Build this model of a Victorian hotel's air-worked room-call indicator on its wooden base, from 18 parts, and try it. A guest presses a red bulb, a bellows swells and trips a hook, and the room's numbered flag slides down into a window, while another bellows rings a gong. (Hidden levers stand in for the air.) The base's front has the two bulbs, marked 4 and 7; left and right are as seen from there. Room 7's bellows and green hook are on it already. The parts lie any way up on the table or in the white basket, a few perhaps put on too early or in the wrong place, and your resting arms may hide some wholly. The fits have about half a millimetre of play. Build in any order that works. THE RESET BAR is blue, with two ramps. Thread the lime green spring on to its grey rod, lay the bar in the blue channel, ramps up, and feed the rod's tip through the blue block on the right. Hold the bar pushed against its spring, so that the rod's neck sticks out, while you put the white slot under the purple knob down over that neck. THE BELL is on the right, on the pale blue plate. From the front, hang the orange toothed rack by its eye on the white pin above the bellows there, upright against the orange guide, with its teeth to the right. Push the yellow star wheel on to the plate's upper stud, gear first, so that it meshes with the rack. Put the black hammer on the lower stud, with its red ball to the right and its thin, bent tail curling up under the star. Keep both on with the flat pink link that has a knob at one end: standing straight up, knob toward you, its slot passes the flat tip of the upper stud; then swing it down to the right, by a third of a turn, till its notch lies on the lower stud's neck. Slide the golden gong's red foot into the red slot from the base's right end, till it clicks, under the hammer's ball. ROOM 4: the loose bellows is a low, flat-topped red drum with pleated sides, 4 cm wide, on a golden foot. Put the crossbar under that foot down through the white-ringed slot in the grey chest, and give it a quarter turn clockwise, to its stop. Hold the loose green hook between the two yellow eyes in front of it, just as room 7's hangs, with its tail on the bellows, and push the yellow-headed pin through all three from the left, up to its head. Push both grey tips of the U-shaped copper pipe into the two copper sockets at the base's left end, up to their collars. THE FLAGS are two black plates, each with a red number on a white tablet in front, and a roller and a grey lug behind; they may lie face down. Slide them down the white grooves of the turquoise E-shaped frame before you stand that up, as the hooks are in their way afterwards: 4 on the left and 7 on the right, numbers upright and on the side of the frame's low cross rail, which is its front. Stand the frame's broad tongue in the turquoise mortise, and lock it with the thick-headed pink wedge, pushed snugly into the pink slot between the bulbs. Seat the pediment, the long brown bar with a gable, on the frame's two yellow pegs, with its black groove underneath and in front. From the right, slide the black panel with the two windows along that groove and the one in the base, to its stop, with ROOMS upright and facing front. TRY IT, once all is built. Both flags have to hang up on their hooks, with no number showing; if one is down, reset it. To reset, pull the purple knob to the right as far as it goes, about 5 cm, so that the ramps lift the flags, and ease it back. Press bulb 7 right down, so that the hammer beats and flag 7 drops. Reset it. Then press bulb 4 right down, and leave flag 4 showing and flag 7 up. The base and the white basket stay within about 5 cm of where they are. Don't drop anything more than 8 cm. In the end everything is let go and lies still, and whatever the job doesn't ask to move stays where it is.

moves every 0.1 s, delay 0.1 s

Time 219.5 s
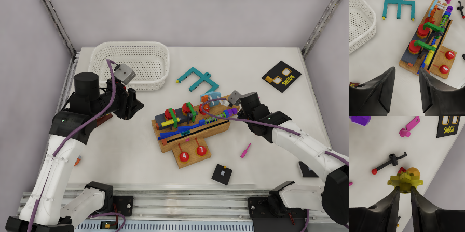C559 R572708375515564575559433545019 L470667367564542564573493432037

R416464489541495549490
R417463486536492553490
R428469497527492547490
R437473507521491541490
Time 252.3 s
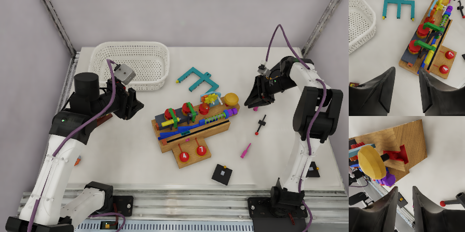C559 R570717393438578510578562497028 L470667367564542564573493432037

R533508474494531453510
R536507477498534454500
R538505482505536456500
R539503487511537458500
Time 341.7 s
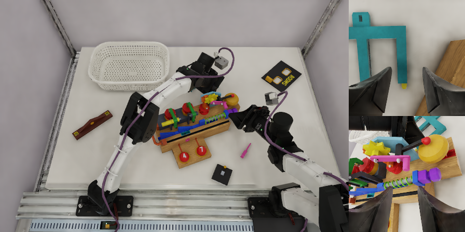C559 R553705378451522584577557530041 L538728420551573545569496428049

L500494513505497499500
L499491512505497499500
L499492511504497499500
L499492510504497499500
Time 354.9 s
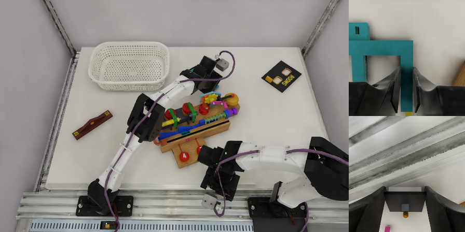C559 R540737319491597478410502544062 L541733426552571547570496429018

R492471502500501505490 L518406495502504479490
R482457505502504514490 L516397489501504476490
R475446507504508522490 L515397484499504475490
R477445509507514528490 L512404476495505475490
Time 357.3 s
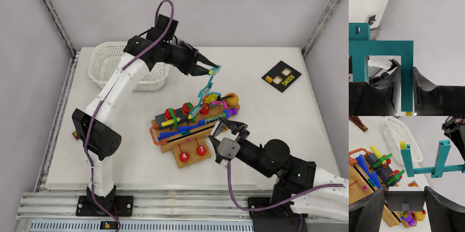C559 R525667344420500561545433559062 L530659382583555511540428556018

R482445501502495527490 L523577478489505514490
R492464507502498520490 L519569479492506512490
R499478512502501515490 L516560481493506511490
R504483513502503512490 L511540490497504507490
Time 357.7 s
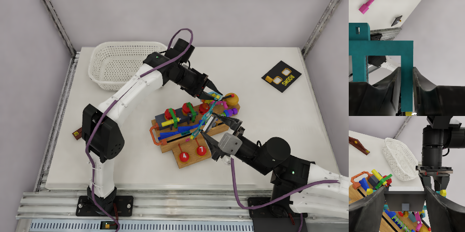C559 R521662344419490558551440561062 L535679373575566499553441561018

R502486509502502510490 L508527497499503504490
R500483505502501509490 L506521502499502503490
R500480504502502509490 L505519503
R501481505502503508490 L505518502
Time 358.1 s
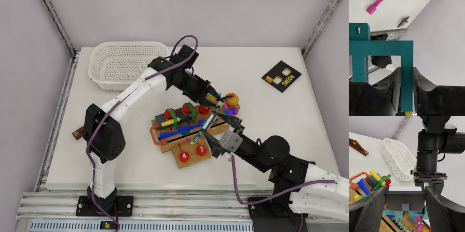C559 R521663345419490557551441562062 L536681372574567498554442561018

R502482505502503508490 L505518502
R501482505502503508490 L505517502
R502484504502502507490 L505517502498501502490
R502487504502502505490 L504513501
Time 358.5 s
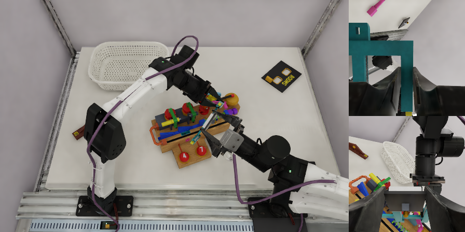C559 R520661346419486557554442561062 L536684372573568497556443560018

R503490503501502504490 L502506500
R502493501
R501496501
R500498500
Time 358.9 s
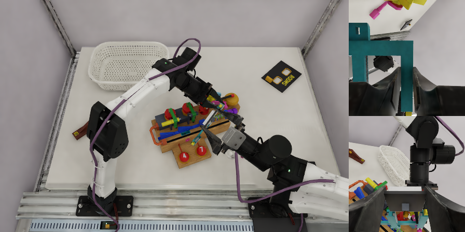C559 R521659347421483559557444560062 L537686372572569497556444560018

hold
hold
hold
hold
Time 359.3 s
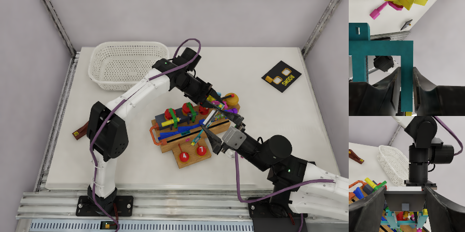C559 R521659347421483559557444560062 L537686372572569497556444560018

hold
hold
hold
hold
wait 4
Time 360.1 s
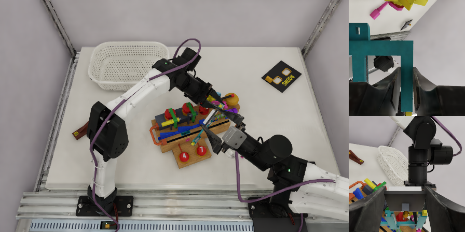C559 R521658347421482559557444559062 L537686372572569497556444560018

hold
R500499489502493502490
R500496477503487504490
R504494459506478508490
R507498445508471510490
R508508441509469509490
R507512441510469508490
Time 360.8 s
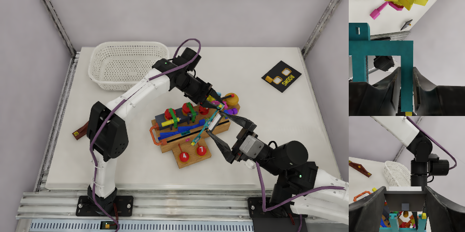C559 R526652334415468540552445566062 L537686372572569497556444560018

R505512452509475506490
R503515464507481503490
R500515479504488501490
R497515489502493499490
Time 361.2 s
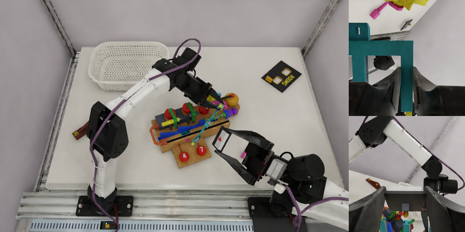C559 R529651322412457519542443570062 L537686372572569497556444560018

R495516496501496498490
R495517498500497497490
R495517500499498497490
R495518500499499497490
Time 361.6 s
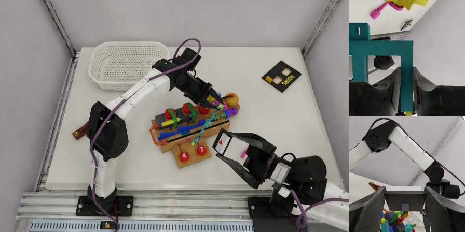C559 R529651321411457516541442571062 L537686372572569497556444560018

R496515500499499497490
R498509500
hold
hold
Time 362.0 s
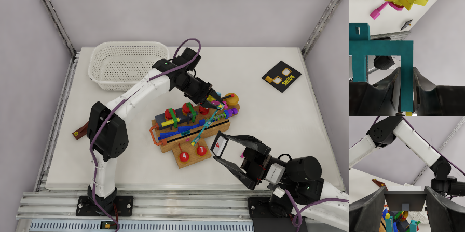C559 R527655321410459515538442572062 L537686372572569497556444560018

hold
hold
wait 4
R506515505495501495490
R512530510489502490490
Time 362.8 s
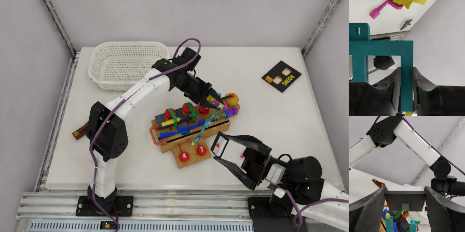C559 R528655321410459515539442572062 L537685372573569497556444560018

R531523534487521491490
R543514553487538492490
R515498548487533490490
R490477539490525490490
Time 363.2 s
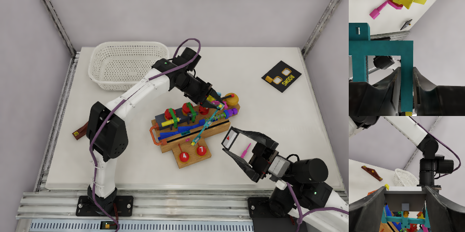C559 R537659332415466542553447566062 L537685372573569497556444560018

R471472528493516491490
R467479527496514491490
R475485527500513496490
R480478525503510501490
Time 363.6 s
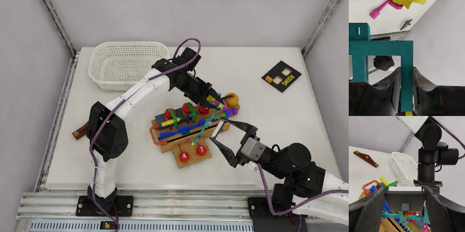C559 R525659339416485552551446567062 L537685372573569497556444560018

R488483524504508502490
R495493524504507502490
R502490518504506502490
R504486509505503503490
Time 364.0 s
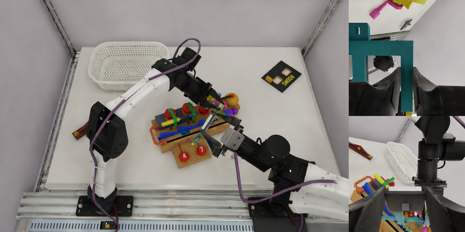C559 R521662347420487559555446563062 L537685372573569497556444560018

R500489501504500502490
R499491500504500501490
R499492500503500501490
R499493500503500500490
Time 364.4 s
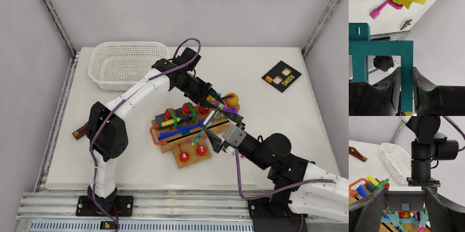C559 R521660348421485559556446562062 L537685372573569497556444560018

R499495500
R499496500
R499496499
R500496499
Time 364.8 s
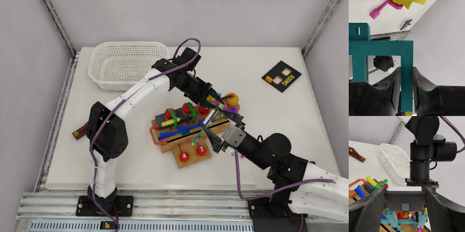C559 R521660348421485559556444561062 L537685372573569497556444560018

R500495499
R500496499
R500496499
R500496499
R500496500
R500496499
R500496500
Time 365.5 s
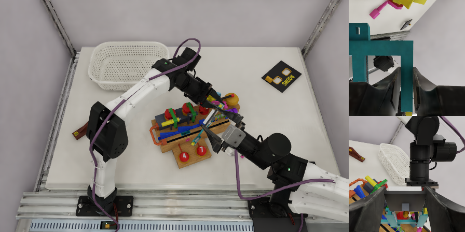C559 R521660348421484559556444561062 L537685372573569497556444560018

R500497500
hold
hold
hold
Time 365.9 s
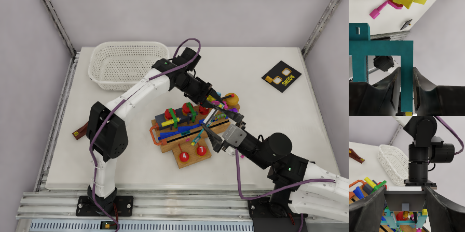C559 R521659348421484559556444561062 L537685372572569497556444560018

hold
R500503501500499501490
R500505502500498501490
R501508504
R503512506499500500490
R502514504
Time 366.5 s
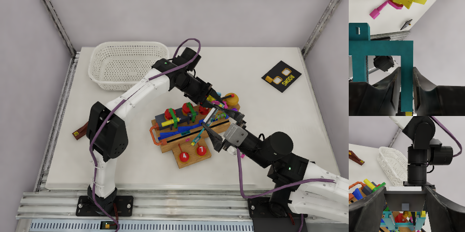C559 R522657349420481558557444560062 L537685372572569497556444560018

R500516502
R500517501497500498490
R500518502497500498490
R501518502497500498490
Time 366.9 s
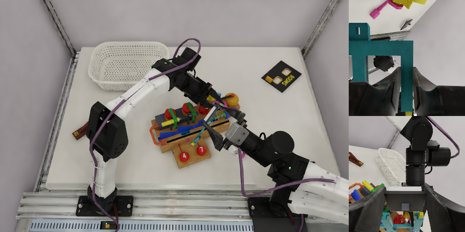C559 R522657348420481557557444560062 L537685372572569497556444560018

R501518502497500498490
R501516502497500498490
R500511501
R501504500
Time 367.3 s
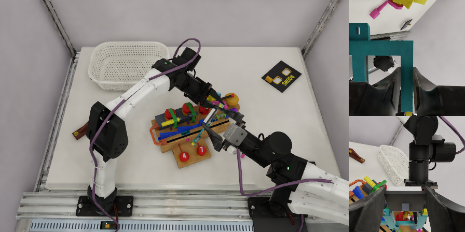C559 R522661349420484557556444562062 L537685372572569497556444560018

hold
hold
hold
hold
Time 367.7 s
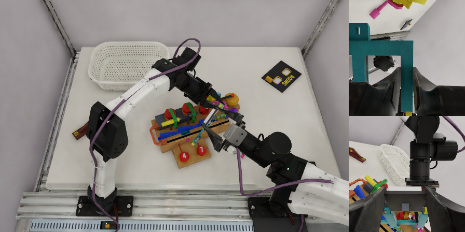C559 R522661349420483557556445562062 L537685372572569497556444560018

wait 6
R500501501
R500502501
R500503502
R500504502
R500504502
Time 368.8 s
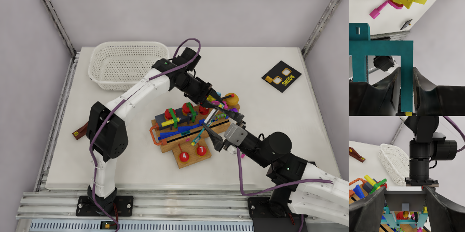C559 R522662349420484558556444562062 L537685372572569497556444560018

R500503502
R500502502
R500500502
hold
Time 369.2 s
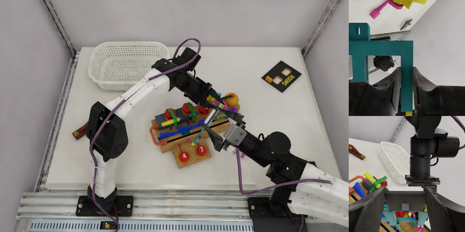C559 R523663350420485558555444562062 L537685372572569497556444560018

hold
R499498501
R499498501
R499498500
hold
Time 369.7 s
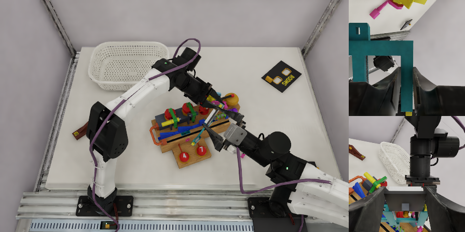C559 R523663350420484558555444562062 L537685372572569497556444560018

hold
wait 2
R500501502
R501504503
R501504503
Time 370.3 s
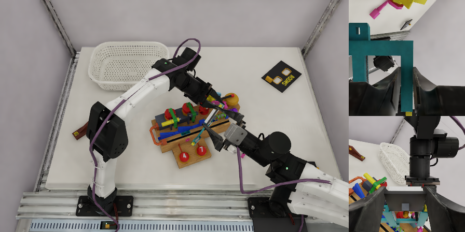C559 R523663350420483557556445562062 L537685372572569497556444561018

R502505504
R502506505
R502507505
R502509505
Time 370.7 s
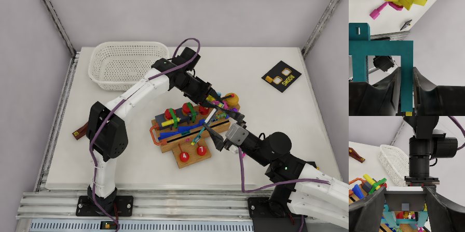C559 R523663351419481556556445562062 L537685373572569497556444561018

R502511507 L501500498
R502511507499502497490 L502500497
R503513508499502497490 L502500497
R500500500500500500490 L502499496
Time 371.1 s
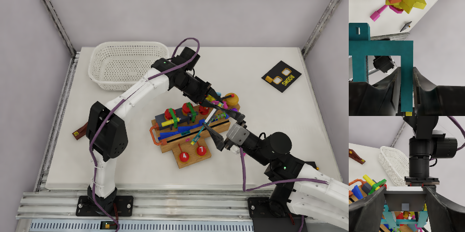C559 R523664351419480555556445562062 L536686374572569498556444561018

L502499496
L502499495
L502499495
R498500501499501498490 L502499496
R495499500498502496490 L502499496
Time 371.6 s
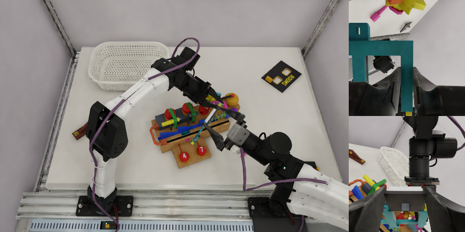C559 R523664351419480555556445562062 L536686374572569498556444561018

R496498501498502496490 L502499496
R497498501498502496490 L502498496
R498497501499501497490 L502497497
R498496500 L502497498
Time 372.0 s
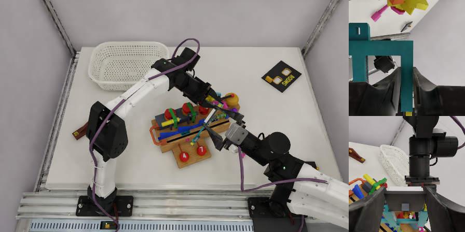C559 R523664351420482557556446562062 L536686373572569497556444561018

R498496500 L502497499
R497494499 L501498500
R498496501
R500498503
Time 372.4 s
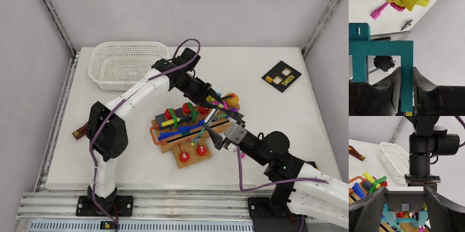C559 R523665352420484558556446563062 L537686372572569497556444561018

R501500504
R501502504
R501503505
R501506505
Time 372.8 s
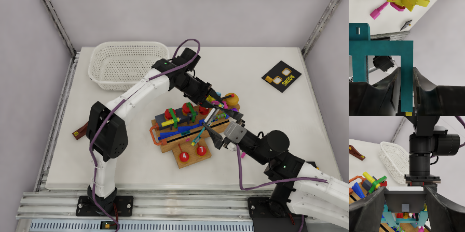C559 R523665352420484557556445563062 L537686373573569497556444562018

R502508506
R502510506
R503512507
R503515507 L499501498
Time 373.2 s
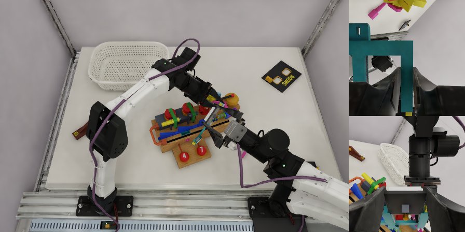C559 R523664353419483556555445563062 L537685373573568498555444562018

R504517508 L499501498
R500500500500500500490 L498501497
R500500500 L498501497
L498501497
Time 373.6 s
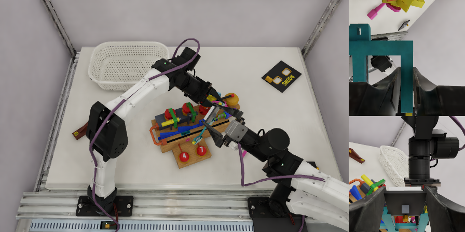C559 R522664353419481555555445563062 L537685373573568498554444562018

R502501501 L498502497
R502501501 L498501497
R502501501 L498501497
R500500500 L498501498
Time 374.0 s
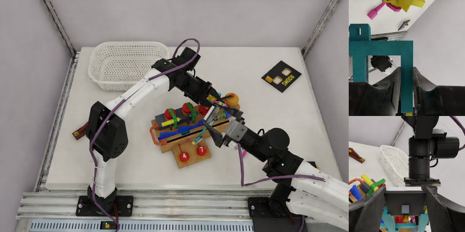C559 R522664353418482555555445563062 L537685373573568498554444562018

R499499498 L498501498
R498496496 L498501498
R498492495
R498491494
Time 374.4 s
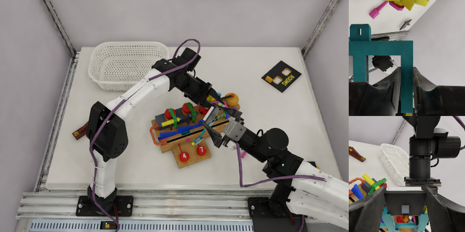C559 R522664353419484557555446563062 L537686372573569496556445562018

R498489493500500499490 L499500502
R500492495500500499490 L499500504
R502494498500500498490 L499500505
R502494498 L499501507503499501490
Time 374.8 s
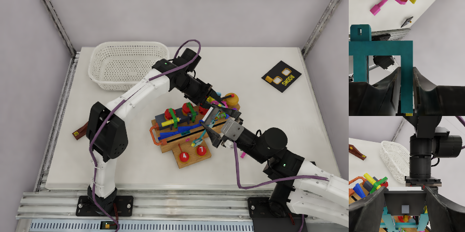C559 R521663352420487558555446564062 L537685371573568494556445562018

R503493499 L499501507503499501490
R502494498 L499502507503499501490
R502495498 L499503507503499501490
R501496497 L499504506
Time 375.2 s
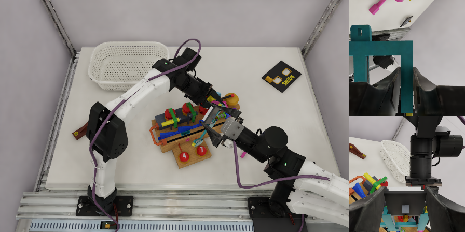C559 R521663352420488558555446564062 L537685371573568495556444561018

R501495497 L499504506
R501495497 L499503506
R501495497 L499503505
R501495498 L499503506
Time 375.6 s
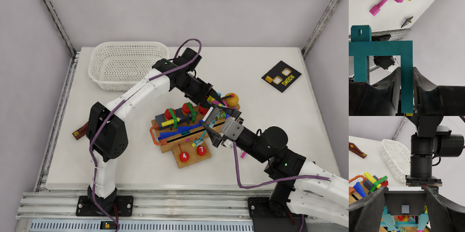C559 R521663352419489558554445564062 L537685371573568495557444560018

R500494498 L499503506
R500494499 L499503505
R500494499 L499502505
R500494499 L499502505
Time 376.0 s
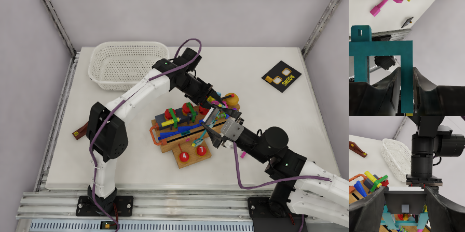C559 R522663352419489558553445564062 L537685371573568495557443559018

R500494499 L499502504
R500494499 L500502503
R500494499 L500502502
R500494499 L500502502
R500494499 L500502501
R500495499 L500502501
R499495499 L500502501
R499495499 L500502501
R499495499 L500502501
R500496500 L500502501
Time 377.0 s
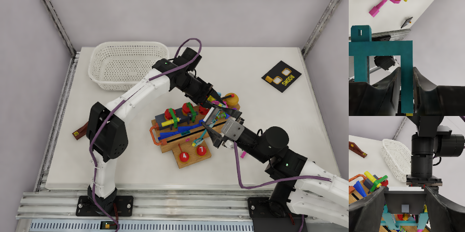C559 R522663352419489557553445564062 L538685371573568496557442559018

R500497500
R500498501
R501505503498503499490 L501500497496499499490
R501511505497504497490 L501500496496500499490
